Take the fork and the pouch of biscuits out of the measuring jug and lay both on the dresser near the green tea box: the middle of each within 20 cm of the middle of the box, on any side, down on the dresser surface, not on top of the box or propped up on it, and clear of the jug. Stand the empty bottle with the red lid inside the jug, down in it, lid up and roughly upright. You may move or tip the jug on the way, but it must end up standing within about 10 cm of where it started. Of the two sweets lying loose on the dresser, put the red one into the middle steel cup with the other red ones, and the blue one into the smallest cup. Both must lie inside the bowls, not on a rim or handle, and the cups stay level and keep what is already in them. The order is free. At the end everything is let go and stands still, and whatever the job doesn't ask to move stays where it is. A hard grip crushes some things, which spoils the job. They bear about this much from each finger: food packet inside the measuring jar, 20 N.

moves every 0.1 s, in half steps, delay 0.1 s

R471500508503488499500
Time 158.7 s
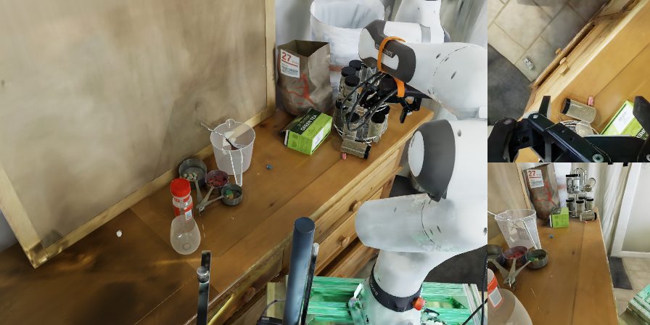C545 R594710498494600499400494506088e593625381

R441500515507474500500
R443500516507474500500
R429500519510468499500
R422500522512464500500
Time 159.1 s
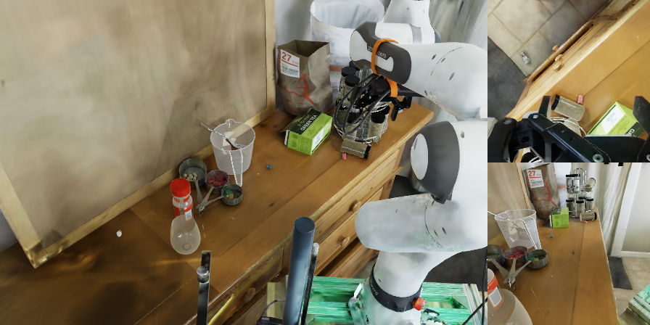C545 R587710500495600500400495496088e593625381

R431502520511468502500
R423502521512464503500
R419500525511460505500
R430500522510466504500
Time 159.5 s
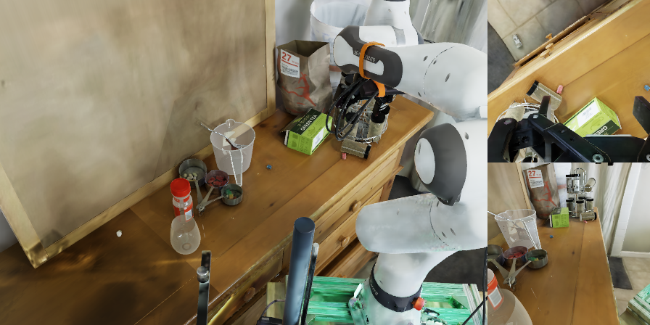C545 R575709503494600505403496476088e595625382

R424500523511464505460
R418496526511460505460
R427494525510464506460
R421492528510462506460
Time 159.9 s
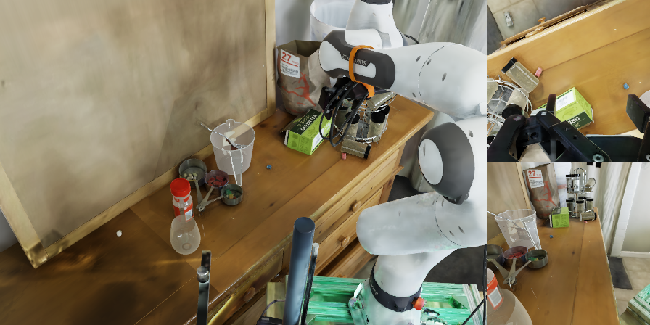C545 R564710505492599509409496459068e596624384

R416490532510460506460
R424490531508466505464
R419490532508464505473
R412490535509460508483
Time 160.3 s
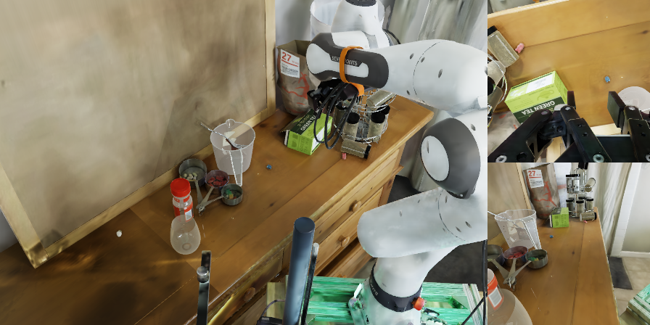C545 R553709508488599512418497443031e597623387

R423490532507464507491
R418490533509462508500
R413490538509460508500
R422490534506464509500
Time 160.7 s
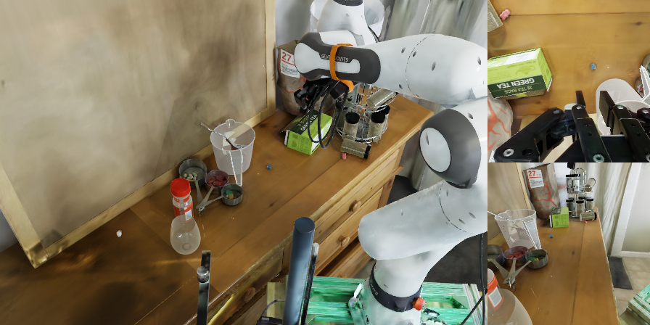C545 R541709511483597514430498428023e596622393

R417494535506462509500
R411496536507460511500
R422498534506466509500
R418504533505464510500
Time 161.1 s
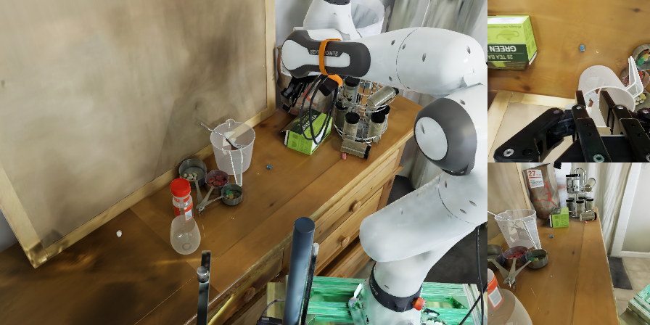C545 R530709514477596513445498417023e595621399

R414508536507460511500
R422506534505464510500
R422518534505462510500
R418526533506460513500
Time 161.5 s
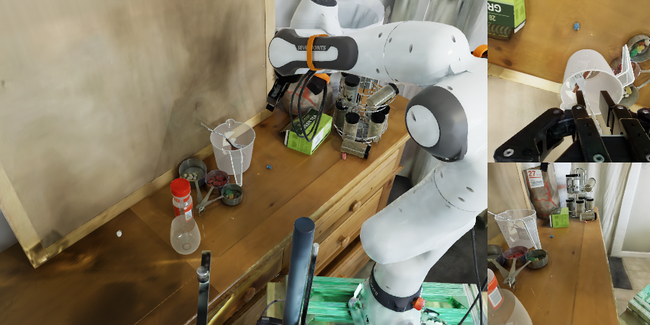C545 R519711517471595511461499408023e592620407

R429524531504466512500
R433536529504464512500
R436540526504464512500
R440540524504466512500
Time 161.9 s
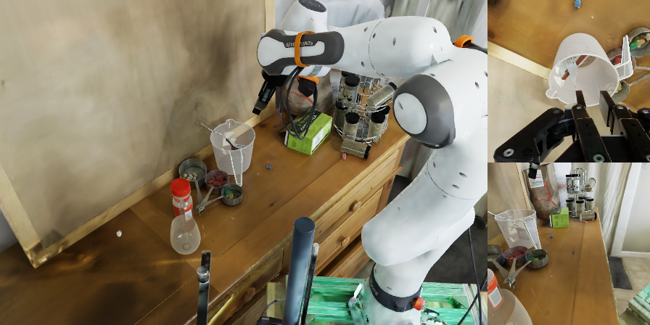C545 R509717519464593506478498402023e588621415

R456526522504476509500
R464524520505480508500
R469518519505480508500
R472518515505482508500
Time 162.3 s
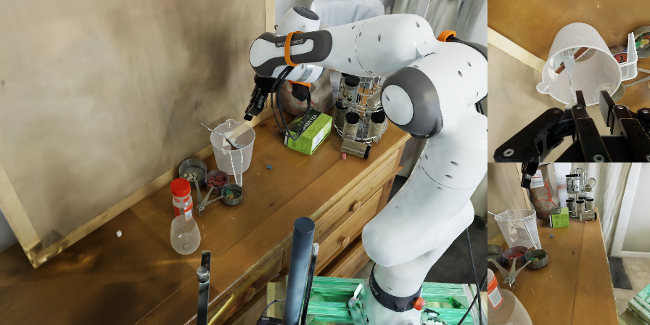C545 R504723520461592503490499401023e585622421

R474516515503484507500
R479514515503486507500
R479512515503488507500
R482510514503488507500
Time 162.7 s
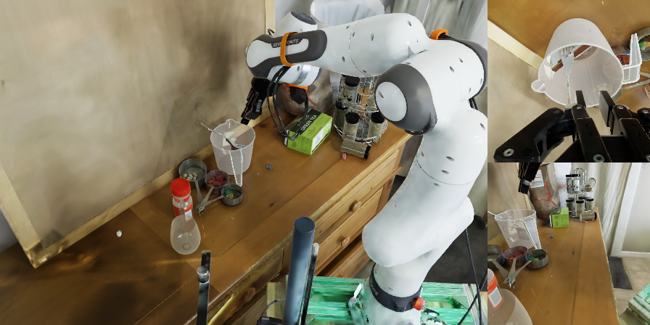C545 R502726520459591500497499400023e583622423

R480510513503490507500
R482508514503490507500
R484504514501492506500
R487498513502496504500
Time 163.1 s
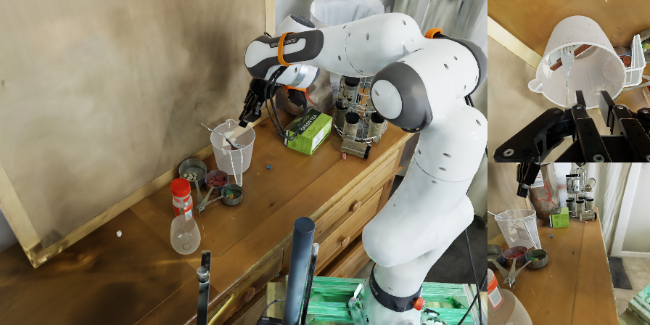C545 R500728520458591498502499400023e582623425

R490494513
R491492511
R491492511
R491492511
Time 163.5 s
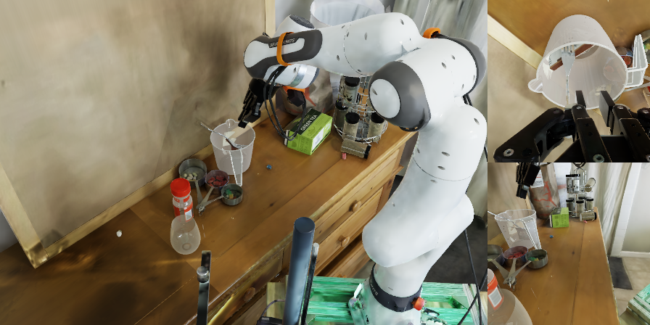C545 R500728521458591498502499400023e582623426

R494494510
R495498508
R497500505
hold
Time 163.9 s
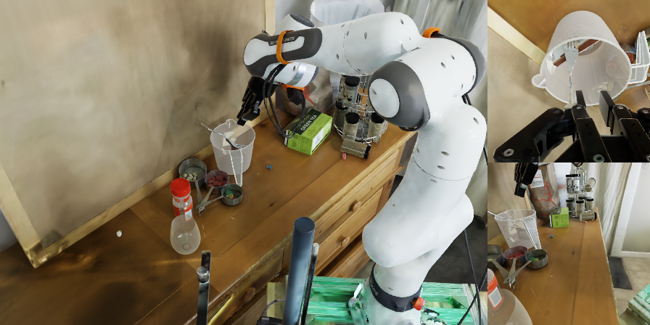C545 R499728522456590499503500400023e582623426

hold
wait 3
R483512508
R466526517500504500500
R450544520
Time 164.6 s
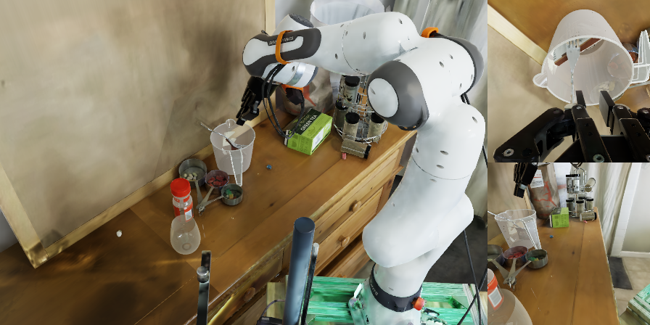C545 R498728523456590499502500400023e580624428

R441560522497508501500
R442572518497506501500
R445578513497506501500
R454572509
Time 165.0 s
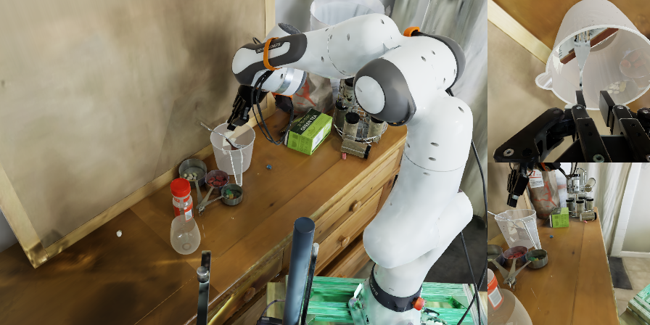C545 R490738525456590500501501400023e575627434

R461562506
R471544505
R476530504
R483514504
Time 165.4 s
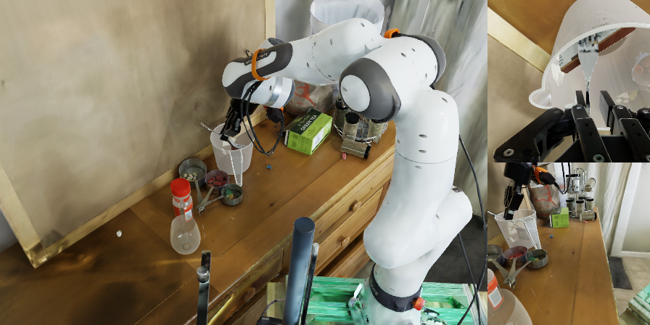C545 R486747525456590500500500400023e571630440

R489504503
R493498500
R494496499
R495498497500500500478
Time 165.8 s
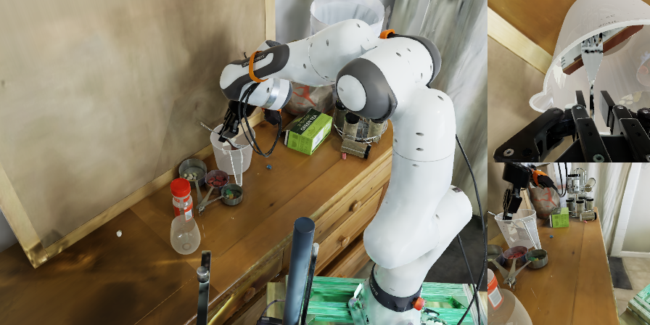C545 R485748526456590500499500400023e570631441

R497498498500500500478
R499500497500500500480
R503500499500502500490
R503500499500502500495
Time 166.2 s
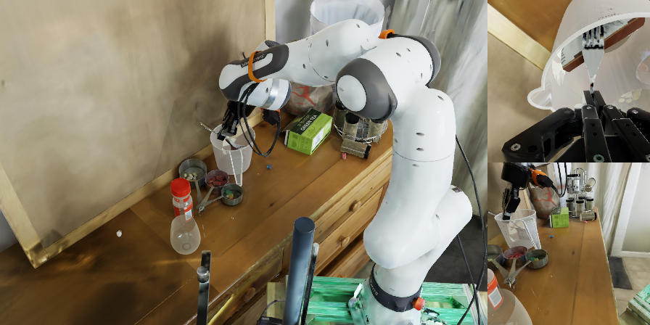C545 R484747526456590500500500400006e570631441

R503500499498502499495
R503500499498502499495
hold
hold
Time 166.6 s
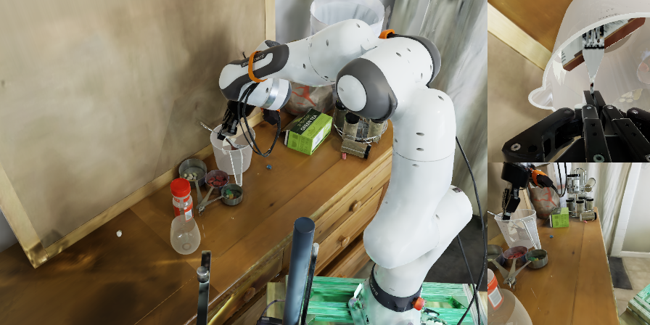C545 R484747526456590500499500400006e570631441

hold
hold
R504478498
R505456496
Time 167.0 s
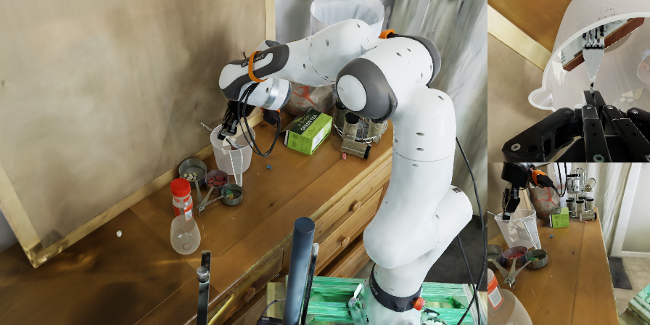C545 R484747526456590500498500400006e570630440

R506428494
R508404491
R512390489
R515386488
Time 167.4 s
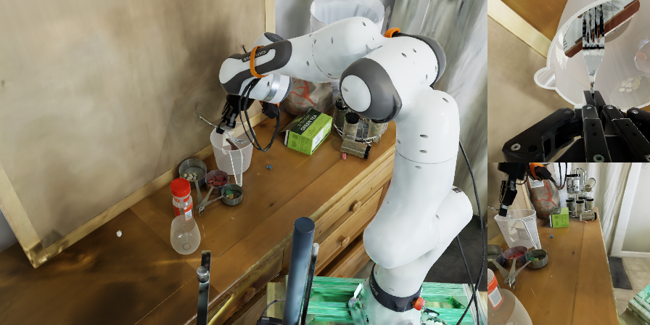C545 R483738526455590501498500400006e572629438

R516418486
R516450489
R515480491
R514496492
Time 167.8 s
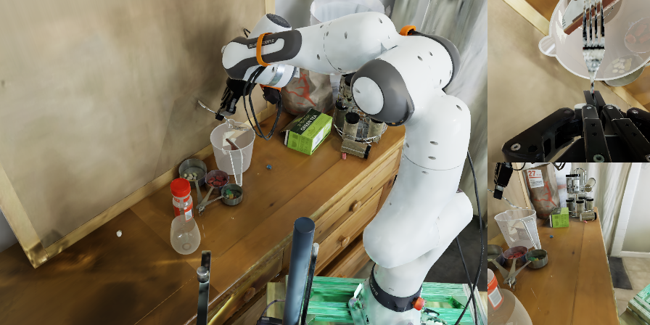C545 R484727526455589501498500400006e575626433

R513500494
R511500493
R509498494
R505496496
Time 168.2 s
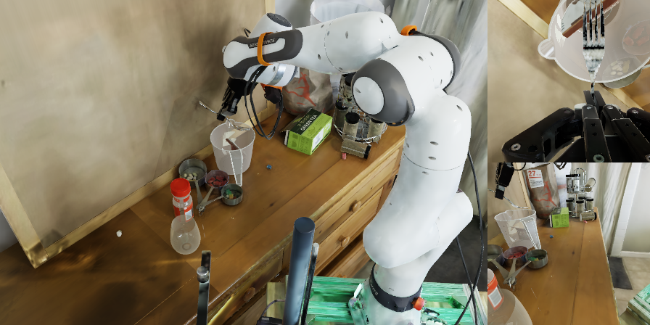C545 R485728525456590500499500400006e576626433

R502494497
R500494496
R498494496
R498496496
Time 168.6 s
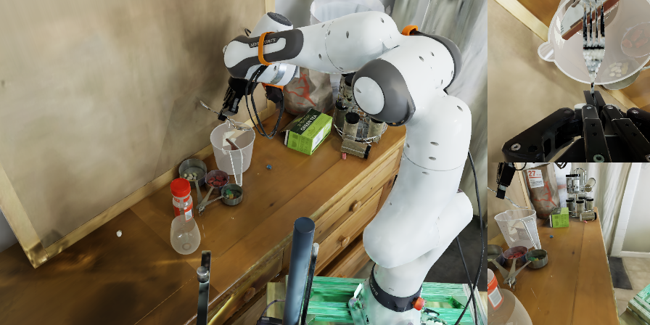C545 R485728525456590500499499400006e576626433

hold
hold
hold
hold
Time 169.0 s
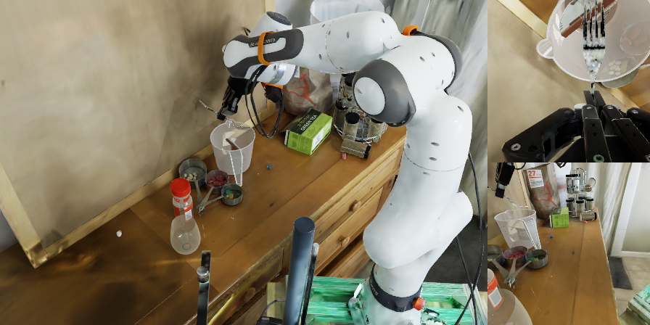C545 R485727525456590500499499400006e576626432

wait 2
R530492505500504493495
R559482508501508484495
R565476510501508484495
R577474508500512481495
R585476508499512478495
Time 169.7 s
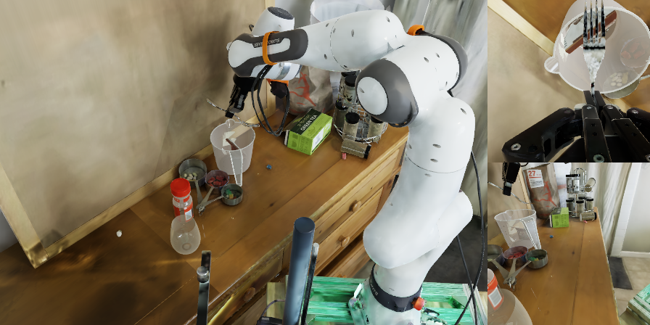C545 R494725527464593502495500400006e578625431

R593480509499514476495
R573484508497512482495
R573496508497512482495
R578508511497512479495
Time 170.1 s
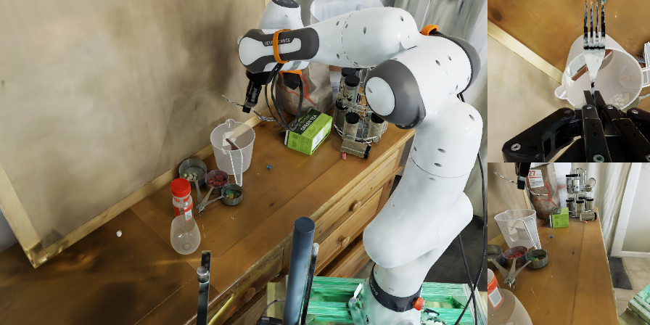C545 R506723528475597503489500401006e581624428

R589516513496514476495
R568514512497512482495
R559530511497512482495
R554548508496512481495
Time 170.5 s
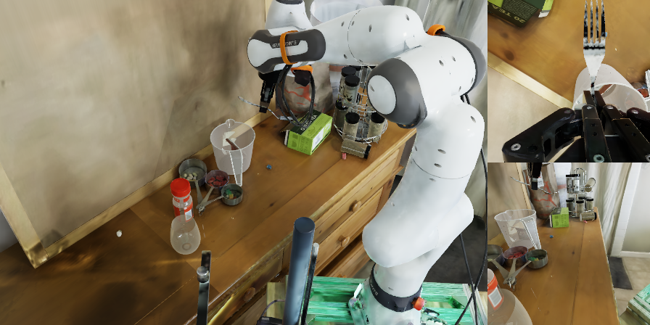C545 R518725530487599502482500402006e582624428

R556566509495512478495
R539558510496510483495
R525570513494510482495
R515580514496512481495
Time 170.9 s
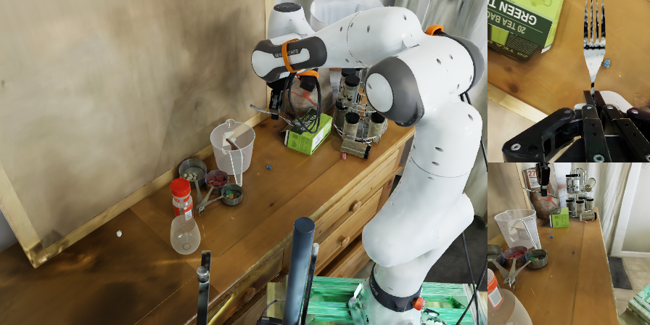C545 R526733530498600500476500403006e581624431

R510594514493514477495
R500580514494510482495
R490584515494510482495
R484586518493510481495
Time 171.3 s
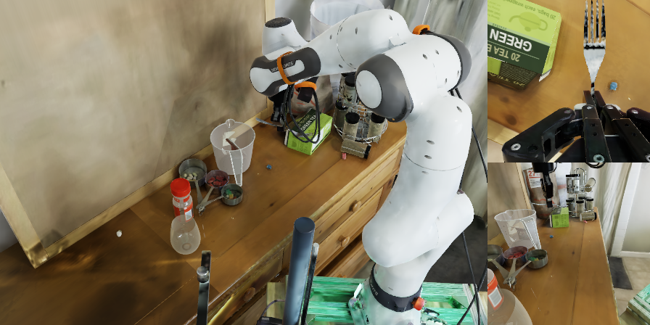C545 R531745529509600497470500405006e577627437

R480588521494512480495
R478578520494510482495
R477572521494508487495
R480562521493506489495
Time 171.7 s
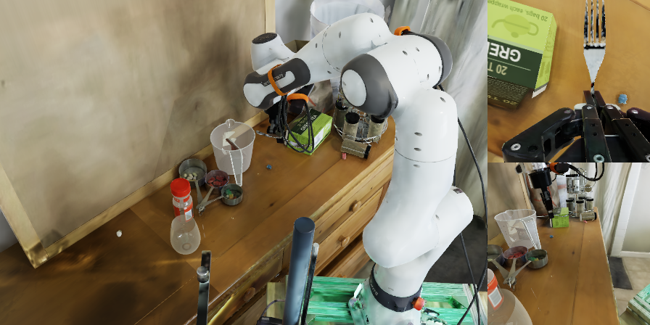C545 R530756528518598494465501406006e573631443

R483552520495506490495
R483546520496504491495
R484540518497504493495
R484534518496502495495
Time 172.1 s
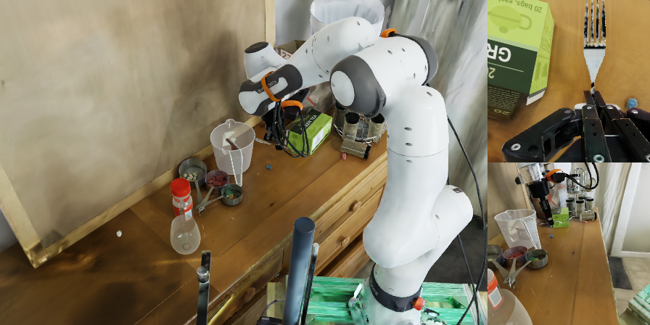C545 R530762529523597491462500407006e569635448

R485530517
R485528517
R484528514
R484528514
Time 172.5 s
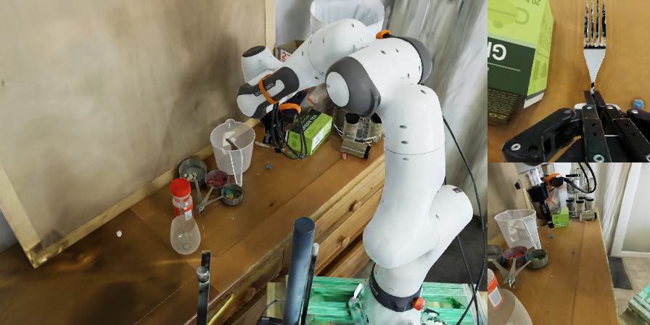C545 R530765529524597490461500408006e568636450

R484524514
R483520515
R483516515
R482514517502500501517
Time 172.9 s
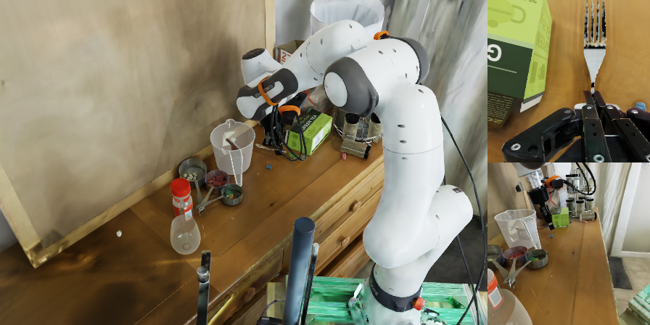C545 R530767529524596489461499408006e567637451

R482512517502500501517
R482512517502500501517
R484512514502500501508
R489512510
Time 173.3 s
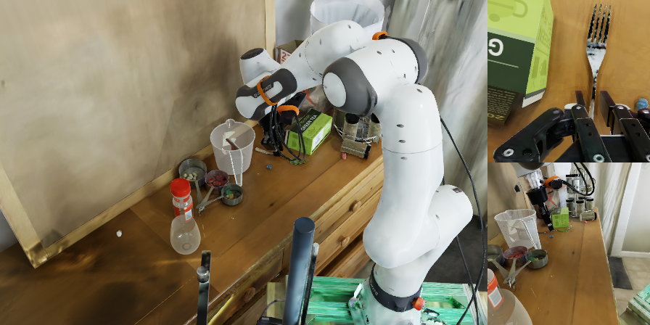C545 R529767530524596490461500408023e567638452

R494508506
R496504502
hold
hold
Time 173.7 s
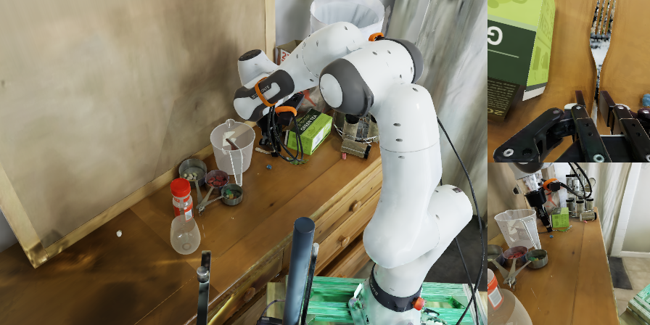C545 R528769531524596490461500408023e566639453

R501496498
R501496498
R502496497
R502496497
R502496497
R502496497
R502496497
R502496497
R502496497
R502498497
R502498497
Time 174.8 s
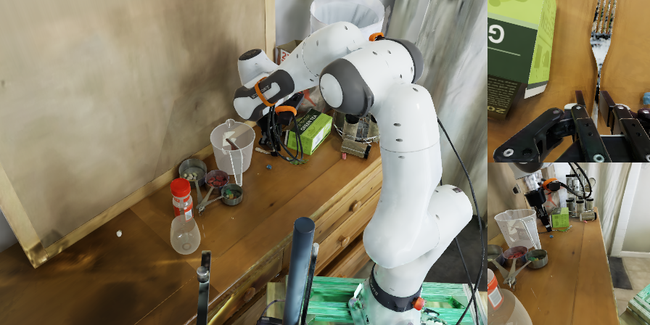C545 R528768532524597490461500408023e566639453

R503500495
R503500495
R503502495
R502500497
hold
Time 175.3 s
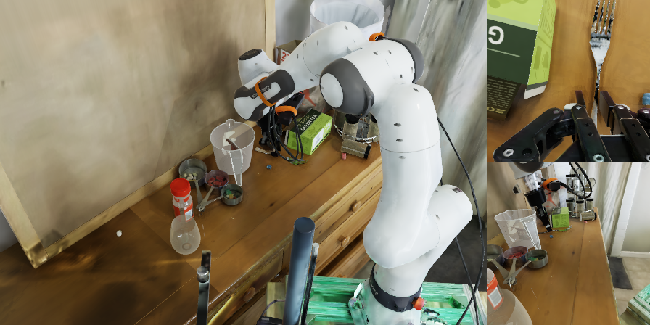C545 R528769531524597490461500408023e566639452

hold
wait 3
R493470496
R485438493
R481406462
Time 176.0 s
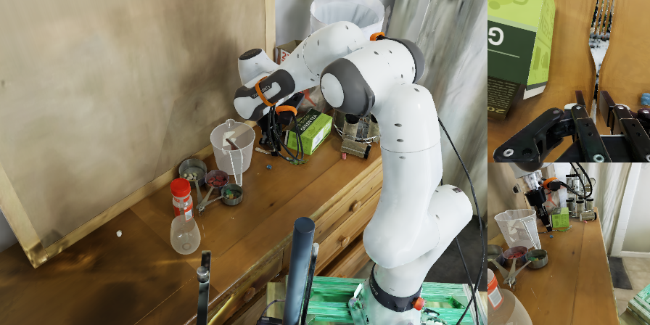C545 R528766531524597491461500408023e567637450

R479384432
R478378406
R481380387
R478386380497500501511
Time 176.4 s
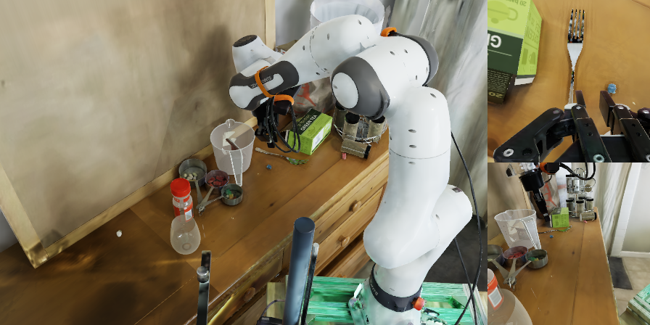C545 R524749522524597492462502408023e571631441

R476388379497502501511
R466386389500508504509
R457384400500516507500
R441382425505524510500
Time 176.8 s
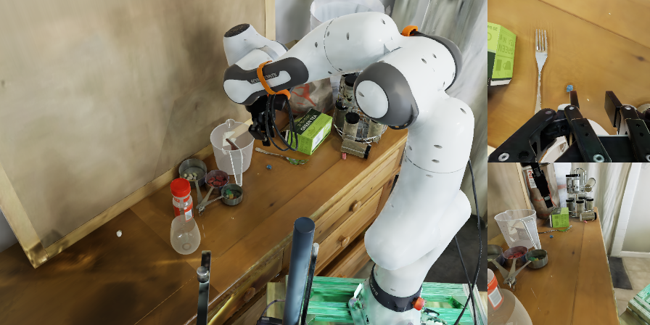C545 R519732507524597493460504408034e577625428

R426380449508530514500
R420402485507532511500
R415422515505530510500
R413442538504528509500
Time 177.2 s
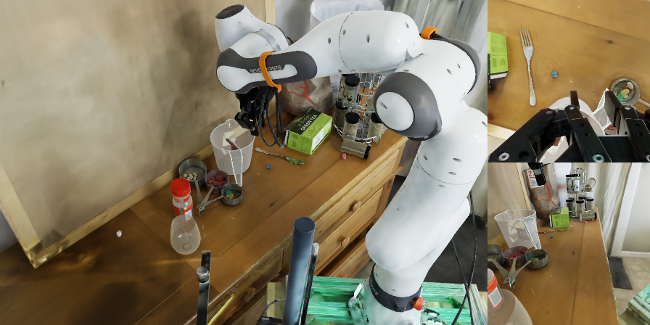C545 R510716502518598499447509416034e580622421

R430468532499520506500
R429496545497518505500
R426514558499520506500
R420524571501522506500
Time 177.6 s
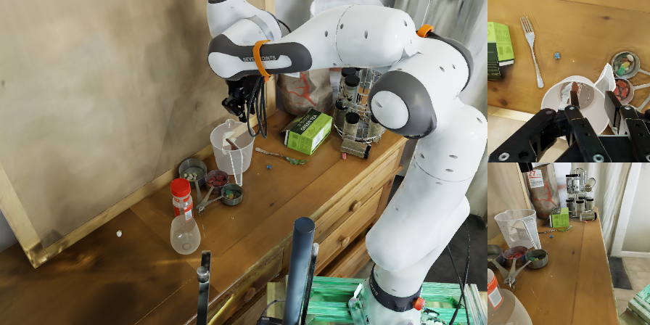C545 R503711507515599501438510422034e578624424

R427548572503522507500
R438570570506522506500
R452584562507522504500
R465568549506516501500
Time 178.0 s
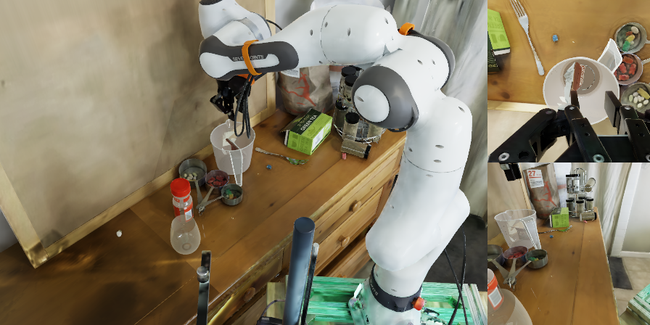C545 R496719515512599503429511430034e573626431

R475562536506514501500
R483552527505512503500
R487548520505512503500
R493546515503510502500
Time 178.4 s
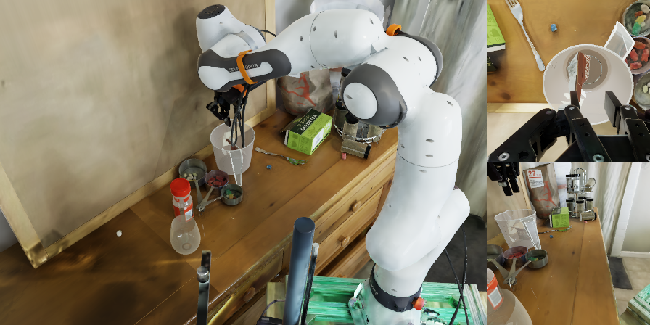C545 R495726519512599505425512435034e570628434

R494542510504508500500
R494538510504506500500
R492534509
R492532509502504501500
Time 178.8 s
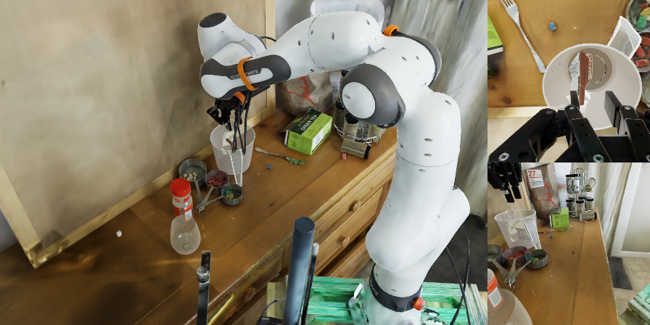C545 R495731519512599507422514439034e570628435

R492532509502504501500
R491532511502506501500
R491526511
R491522511
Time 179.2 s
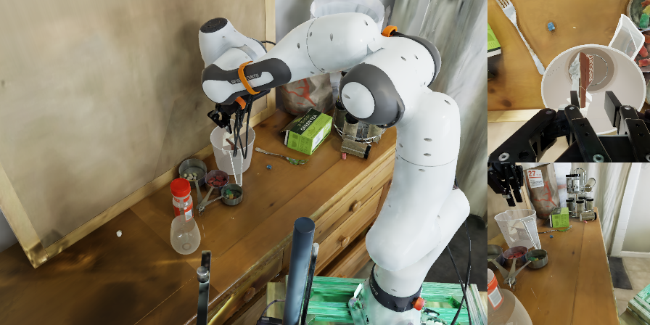C545 R495734520511599508420514441034e569629435

R489516510
R490514508
R490512508
R490512508
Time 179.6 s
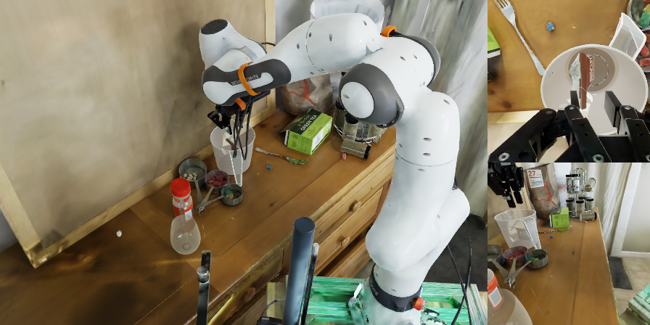C545 R495734520511599508420514442034e569629436

R490512508
R491508506
R491504506
R494498506
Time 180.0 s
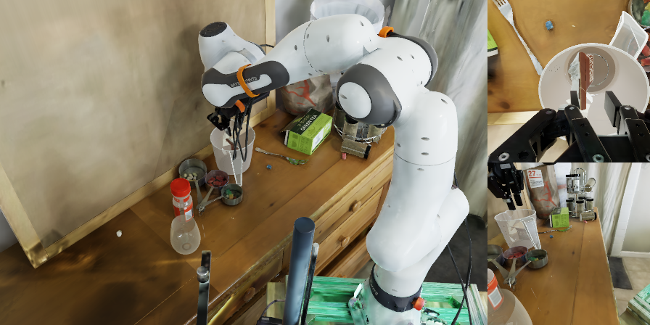C545 R495736520511599508420514442034e568629436

R494496506
R498496503
hold
hold
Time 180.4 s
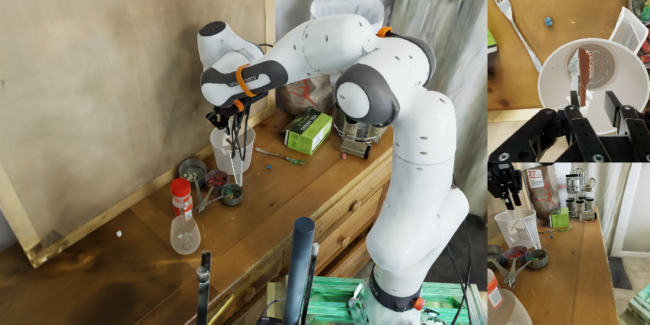C545 R494736521511599509420514442034e568630437

hold
hold
hold
hold
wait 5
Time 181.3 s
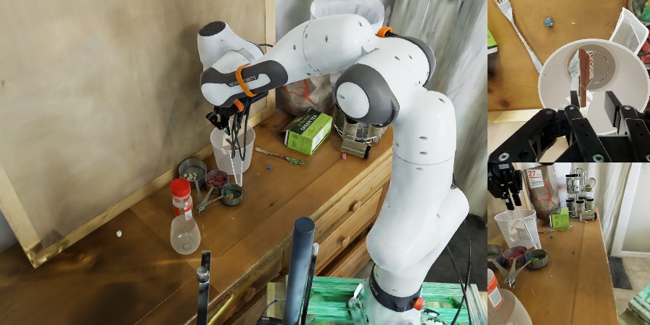C545 R494736521511599508420514442034e567630437

hold
R502522501
R502546504498498499500
R506572506
R506588509
R505572510
R508566510
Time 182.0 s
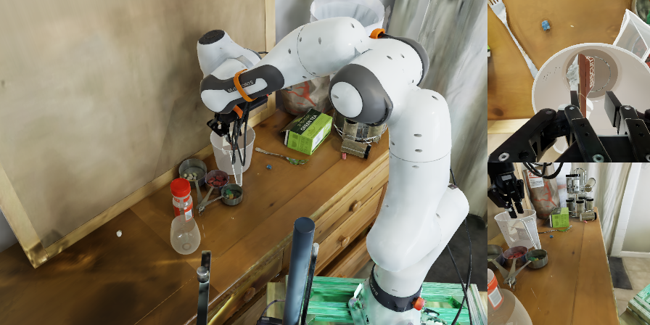C545 R495746521513599505420514441034e565632440

R508554510
R509548508
R510542506
R510538506
